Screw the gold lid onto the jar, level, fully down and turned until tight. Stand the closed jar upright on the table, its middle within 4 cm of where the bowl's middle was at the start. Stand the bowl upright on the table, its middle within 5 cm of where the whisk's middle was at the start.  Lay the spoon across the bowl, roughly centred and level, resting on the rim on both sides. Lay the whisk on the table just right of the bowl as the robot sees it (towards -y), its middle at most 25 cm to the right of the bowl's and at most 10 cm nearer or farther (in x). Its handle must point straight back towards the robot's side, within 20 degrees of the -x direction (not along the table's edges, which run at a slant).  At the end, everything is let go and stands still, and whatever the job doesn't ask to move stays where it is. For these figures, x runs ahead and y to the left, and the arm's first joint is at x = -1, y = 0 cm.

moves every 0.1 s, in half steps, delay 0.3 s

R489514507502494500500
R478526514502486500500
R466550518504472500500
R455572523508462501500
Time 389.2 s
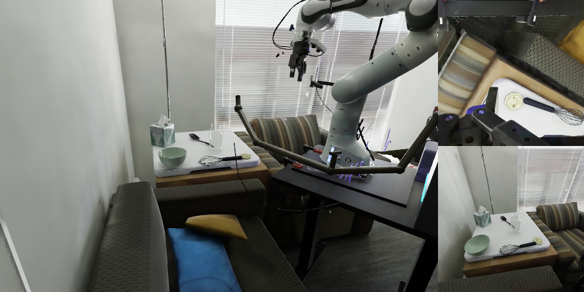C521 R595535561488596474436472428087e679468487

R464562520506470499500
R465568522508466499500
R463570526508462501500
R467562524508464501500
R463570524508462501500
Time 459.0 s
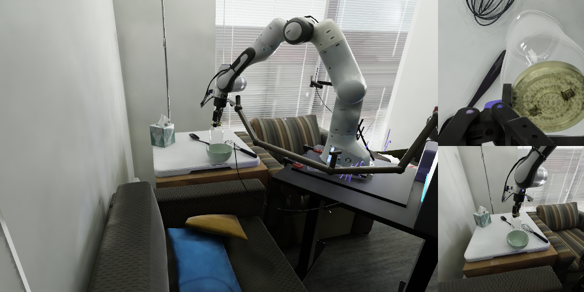C521 R495603600484599504477500403065e588479540

R410480464501504494490
R428494482501504494490
R425504487503504492490
R421510489503504492490
R411508484503504492490
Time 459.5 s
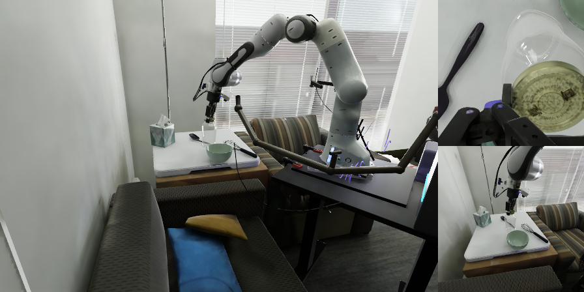C521 R483596590482598502478498402065e586479537

R425506489505504494490
R424506481505504494490
R424506475505504494490
R419504467505504494490
R432504476505504494490
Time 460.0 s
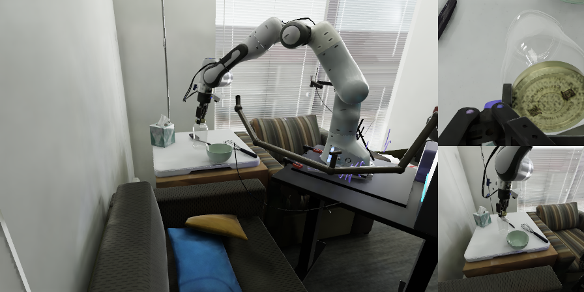C521 R472597584483598502478498402065e581484535

R433504470505504494490
R434506464505504493490
R431506456505504493490
R441506469505504494490
R442506463505504494490
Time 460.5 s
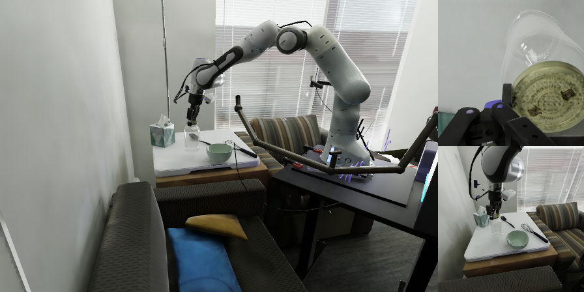C521 R461597574483599502479498402065e576489532

R442506459505504494490
R439504451505504494490
R448504464505504494490
R446508460505504494490
R448510464505504494490
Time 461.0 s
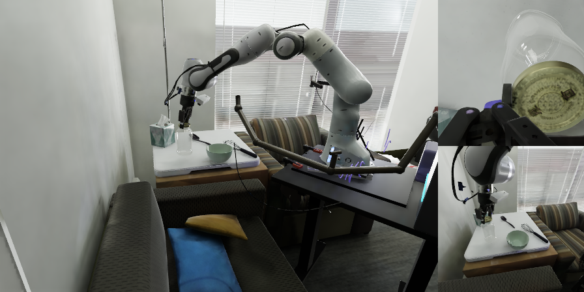C521 R451597561483599501480497402065e571495528

R450512466507506495490
R456510477507506495490
R466522494506506497490
R475530509506506497490
R482536518507506495490
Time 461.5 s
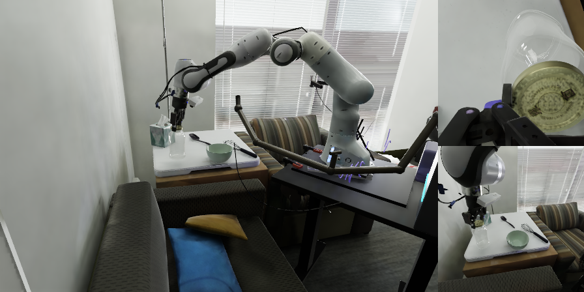C521 R444598551484599500480497402065e568500525

R484534520506506497490
R488530521506506497490
R490524521506506497490
R492522519506506499490
R492520519506506499490
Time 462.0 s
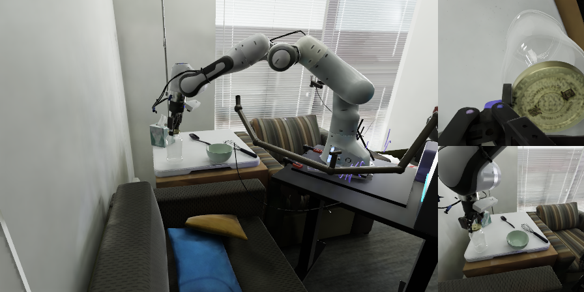C521 R443603549485599500480497402065e566505525

R492516519506504499490
R490514521506508501490
R488512521506510501490
R488510521506524501490
R488508521506538501490
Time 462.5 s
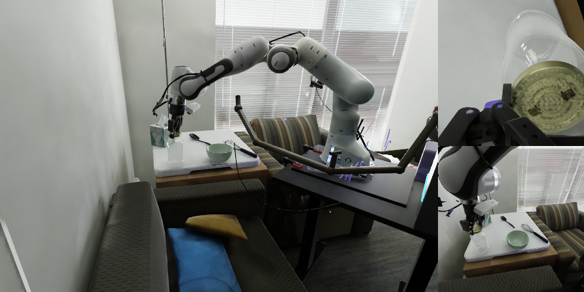C521 R443606549486599500480497402065e565506524

R490508521508548499490
R490508519508554499490
R488508515508554499490
R488508515508554499490
R488508515506538499490
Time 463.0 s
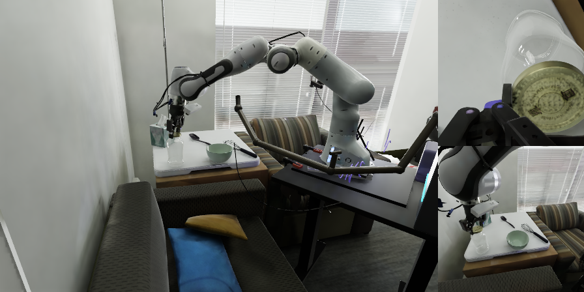C521 R443606550486599503461497408065e565507524

R488508515506524499490
R490506515504514496490
R492506515504510496490
R492508513504508496490
R493506511504506496490
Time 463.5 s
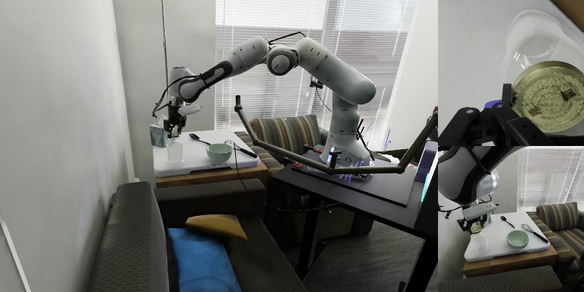C521 R443606550486599507443498418065e564508521

R493506509504504496490
R495506507
R495506506
R497506506
R499506506
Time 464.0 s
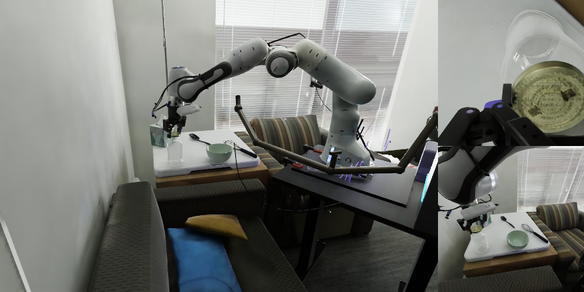C521 R442606551488599508441499419065e564510521

R502506504
R504506502
R504504502
R506504503
R506504501
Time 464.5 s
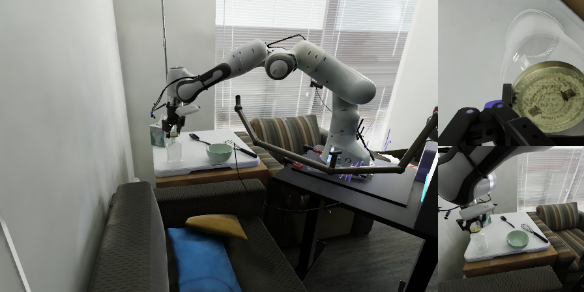C521 R441606551488599509441500419065e563511521

R504504500500500500522
R504504500500500500522
R504504500500500500522
R504502500500500500516
R500492498498500502507
R498486498
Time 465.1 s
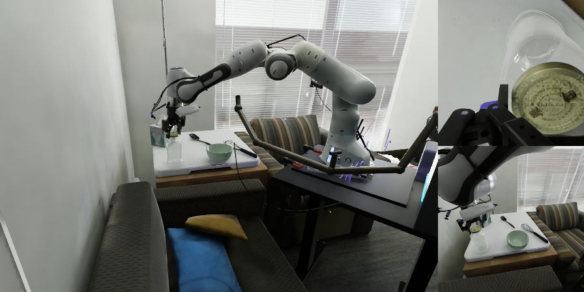C521 R442608552489599510441501419079e563511521

R496484498
R496486498
R498488498
R500492496
R500498496
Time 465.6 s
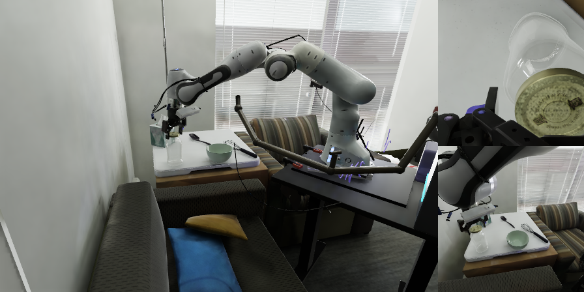C521 R442608552489599510441501419087e563512521

R503502494
R503504494
R504504496
hold
hold
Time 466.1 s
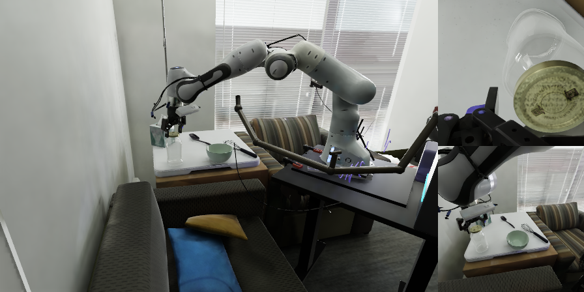C521 R442607552488599509441500419087e563511522

hold
hold
hold
hold
hold
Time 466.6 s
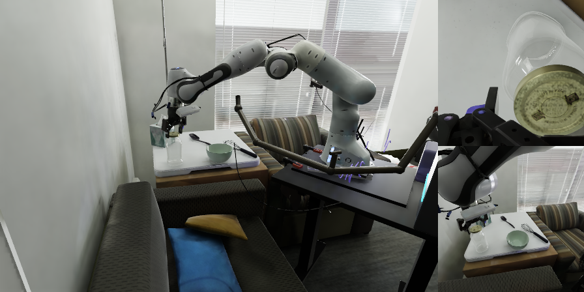C521 R442607552488599509441500419087e564509522

hold
R500480498
R502458496
R505426494500500500460
R511400493500502498460
R522392504500504496460
R532392518499506492469
R543438545499508492478
R549486568501508492488
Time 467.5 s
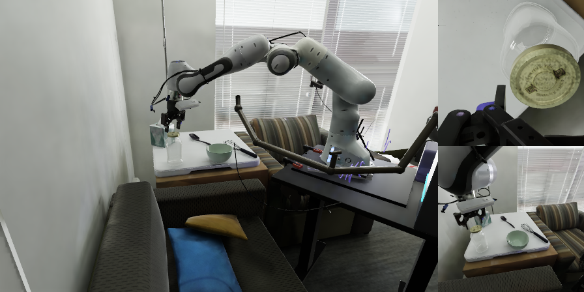C521 R441594552485599509441498420065e565505522

R553526585501508492500
R541534563501504492500
R537536561500504496500
R533534560
R537536567500504498500
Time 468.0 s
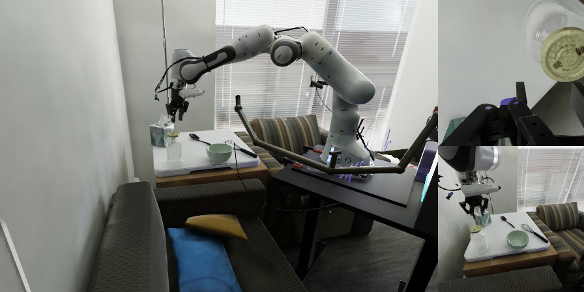C521 R448589562489599508437499422044e569499525

R532528558
R533526562
R535528566500504500500
R538532573
R533526560
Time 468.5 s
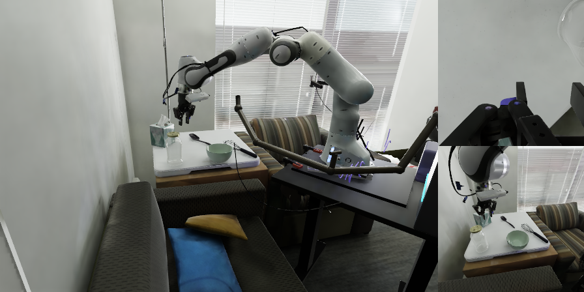C521 R454596573490599508435500424044e569498529

R533528562502504500500
R533528564
R536532571500504500500
R529528562
R531530566
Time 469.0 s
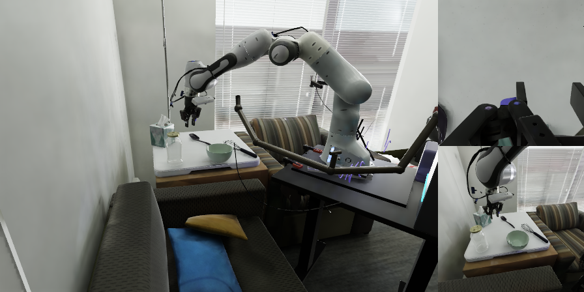C521 R462602586491599508433500426044e571498534

R528534570502504500500
R530542576
R521538563
R523542567502502500500
R522544571500504500500
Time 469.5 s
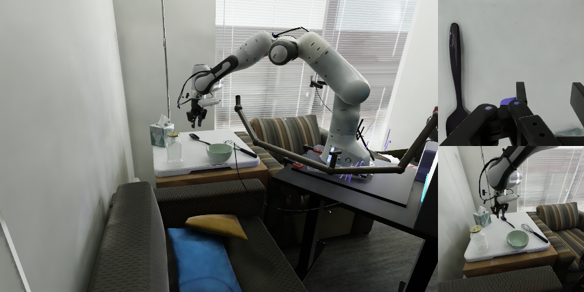C521 R469607597492599507431500428044e572499539

R525548579
R518540569
R515538566502502500500
R508534557
R504532551
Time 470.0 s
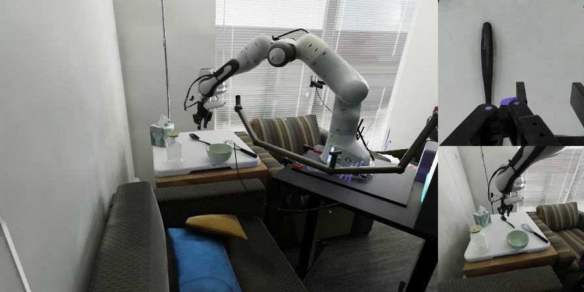C521 R477613609493599507429500429044e573501544

R501530546502502502500
R497528544
R492522535
R488520531
R487518529
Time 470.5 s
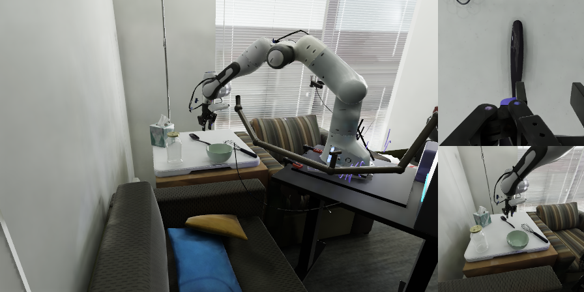C521 R482617616493600507428500431044e574503547

R487518529
R489520529
R490520531
R489520529
R485516524
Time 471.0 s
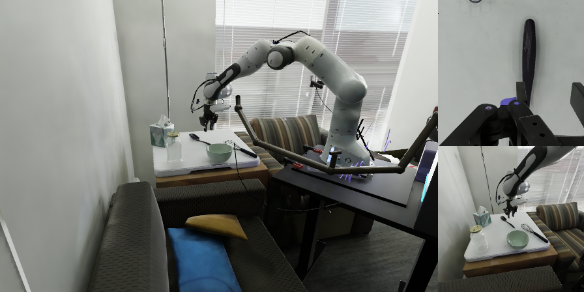C521 R484619619493600507427500431044e574504549

R482514520
R480512516
R478510516
R480508516
R482502514
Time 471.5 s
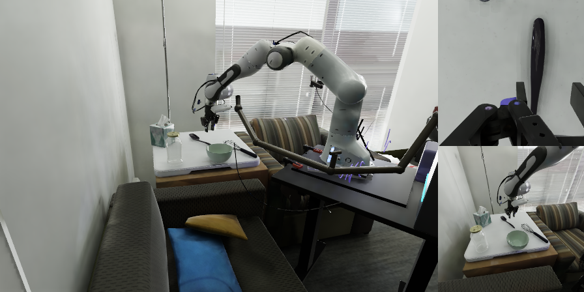C521 R485620621493600507428500431044e574505550

R485496510
R491492507
R496490502
R502494500
R506496497
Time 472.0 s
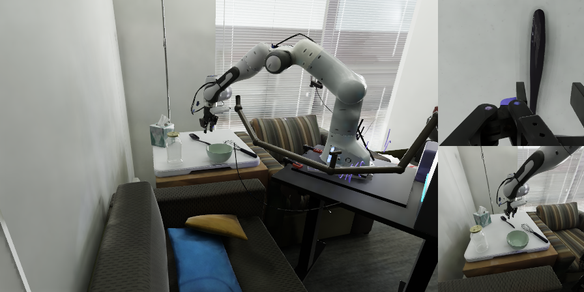C521 R482622623492599508428500431044e573508551

R508498497
R508500497
R508500497
R506498497
R506498497
R504498496
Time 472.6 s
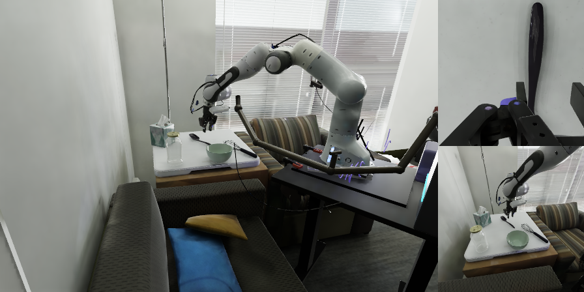C521 R482622623492599508428499431044e573509551

R502498496
R502498496
R502498496
R502498496
R502498496
R502498496
R502498496
R502496496
R496514502
R489530507
R487560511
R482580514
R480576516
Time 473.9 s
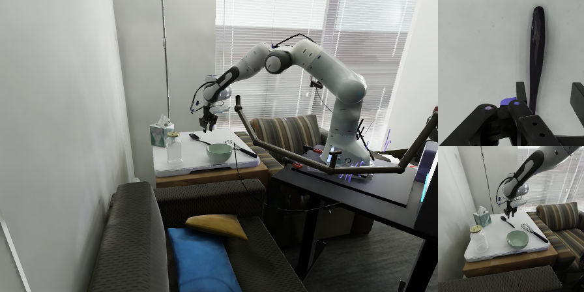C521 R482622623492599507428500431044e573510551

R473574521
R471566523
R471558525503502506500
R473552525503502506500
R473546525503502506500
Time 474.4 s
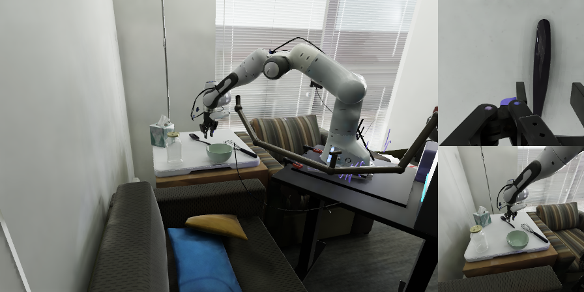C521 R483633622495600506428501430044e572516552

R475540523503502506500
R475534521503502506500
R478532520503504506500
R480532518503504506500
R482534516503504506500
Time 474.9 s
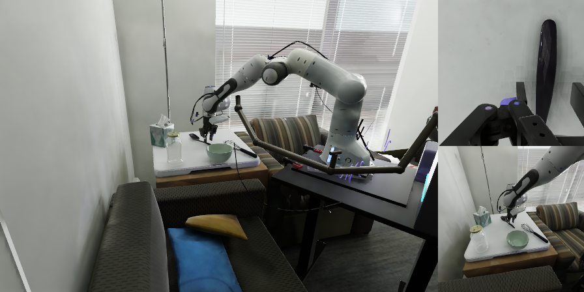C521 R483639623496600506429501430044e571522553

R482530516503504506500
R480526518503504508500
R480520520503504508500
R478518520503504508500
R478516520503504508500
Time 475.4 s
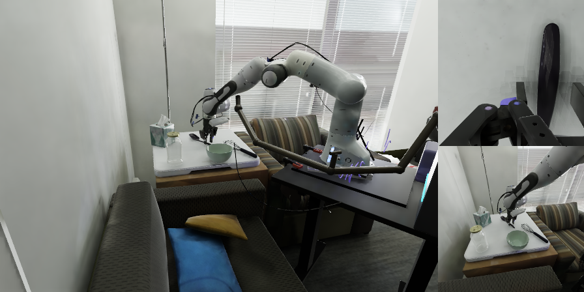C521 R483641622496600506429502430044e570524553

R478516518503504508500
R480516514503504506500
R485510510501502506460
R487504507502502504460
R492496503502500502460
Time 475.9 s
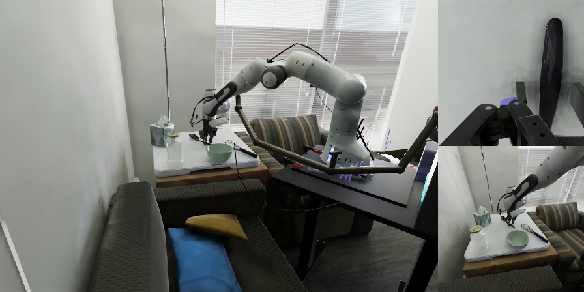C521 R482643624494600507428501430044e571526554

R498498500500500500468
R502498498500500498477
R504498498500500498482
R504498498500500498482
R504498498500500498482
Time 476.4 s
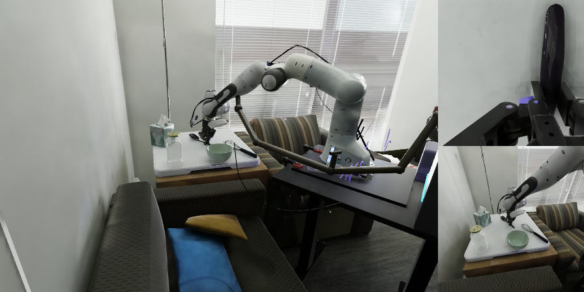C521 R480644625492599508427499431017e571528555

R504498498
R504498498
R504498498
R504498498
R504498498
R504498498
R504498498
R504498496
R504498496
R504498496
R504498496
R504498496
R504498496
R504498496
R504498496
R504498496
R502498498
R502498498
hold
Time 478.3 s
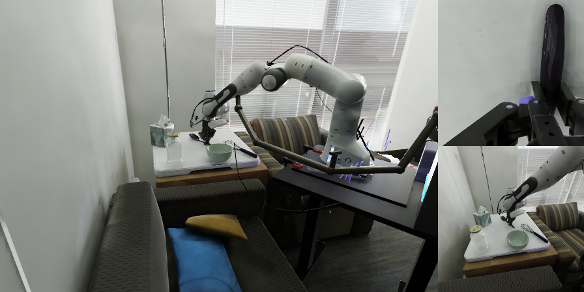C521 R480644625492599508427500431017e571528554

hold
hold
hold
hold
R500480502
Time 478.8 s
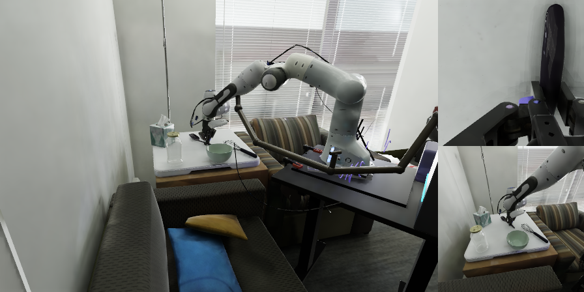C521 R481644624493599507427500431017e571526554

R500462502
R500432502
R500410502
R505388493
R510376483502498500490
R525404455
R536436428
R544466416
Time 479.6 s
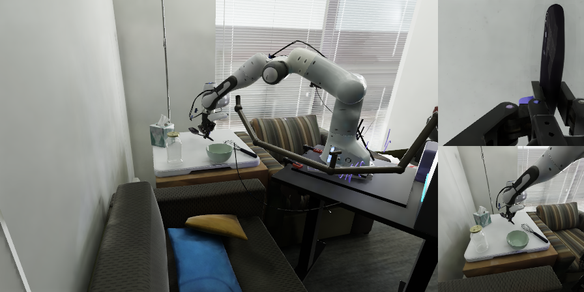C521 R480628625492599508427500431017e572516552

R544484412504500502490
R544492414506500505490
R546492415505500507490
R533490443505500507490
R531486443505500507490
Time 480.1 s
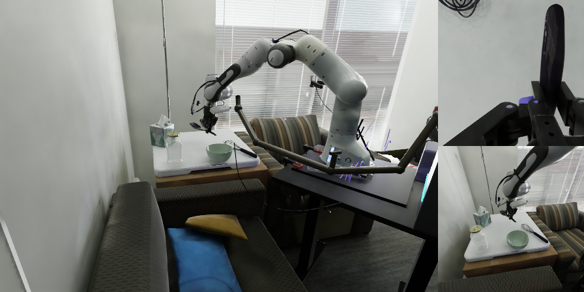C521 R486621609494600507428500431017e575499544

R529484441507500507490
R530486431507500507490
R531486423507500507490
R531484419507500507490
R531484421507500509490
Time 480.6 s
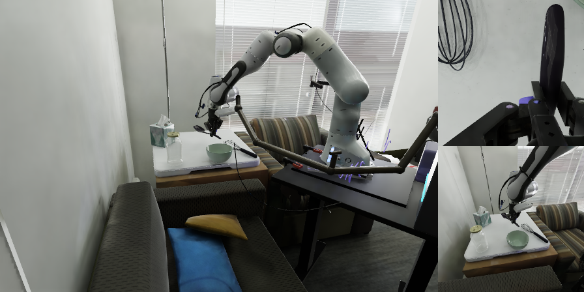C521 R493620596493600507428500431017e578489537

R520482450505500509490
R520482450505500509490
R518482450507500509490
R521482438507500509490
R521482426507500509490
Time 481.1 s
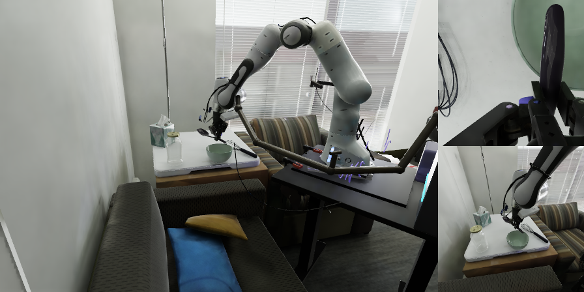C521 R500620580493599508428500431017e582481530

R521482422507500509490
R521480422507500509490
R509480453505500509490
R505484458505500509490
R500488466505500511490
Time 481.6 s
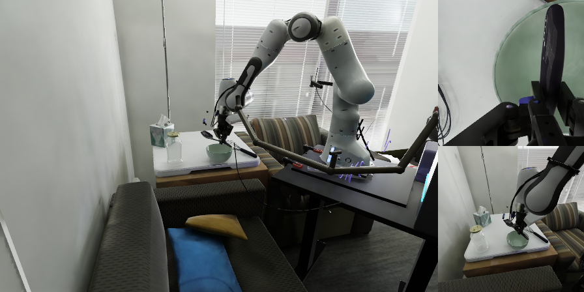C521 R508620565493599509428501431017e586475523

R498490468507500511490
R491492477507500511490
R481502490505500509490
R473508505505500509490
R468514514505500511490
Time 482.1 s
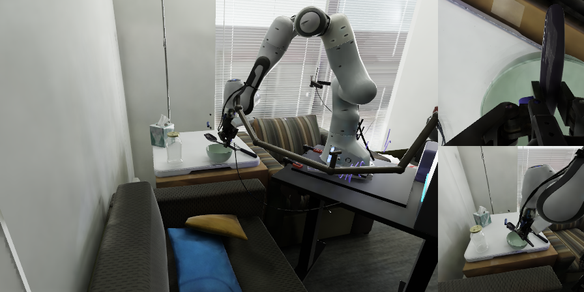C521 R513620553493599510428502431017e589472518

R464518518505500511490
R462516518505500509490
R462520516503500508490
R462520514503500508490
R462522514503500510490
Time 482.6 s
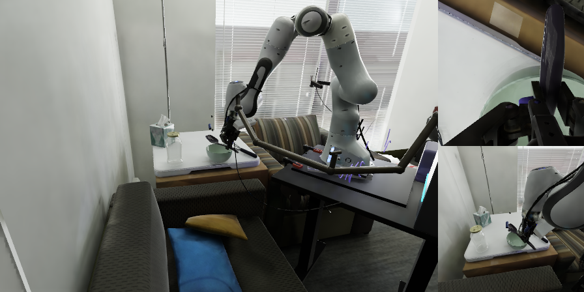C521 R515622553493599510428502431017e589472517

R462524514503500510490
R462520514503502510490
R462516514503502510490
R462510514501502510490
R460508514501502510490
